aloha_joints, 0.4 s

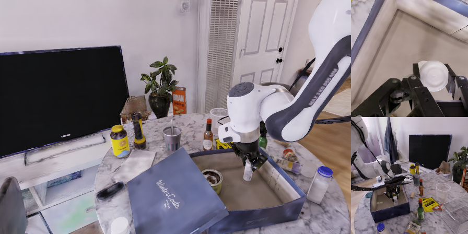R joints 4 23 5 -134 -36 145 -40, 463 32 100, -8 -32 -94, -98 17 2, 35. Camera 265 607 583, 65 -62 -44, -70 -72 -2
[0.064, 0.397, 0.089, -2.344, -0.627, 2.536, -0.703, 0.40]

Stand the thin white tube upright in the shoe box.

[0.096, 0.441, 0.059, -2.340, -0.691, 2.577, -0.633, 0.00]
